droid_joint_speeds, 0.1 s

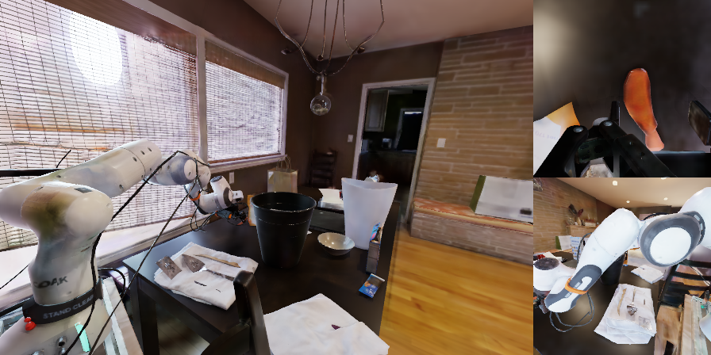R joints 29 70 -6 -64 -21 163 39, 786 370 16, 53 7 -85, -14 99 0, 66. Camera 8 -625 549, 69 69 -20, 71 -70 3

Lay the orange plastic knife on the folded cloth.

[-0.01, 0.00, 0.02, -0.01, 0.00, 0.00, -0.01, 0.71]
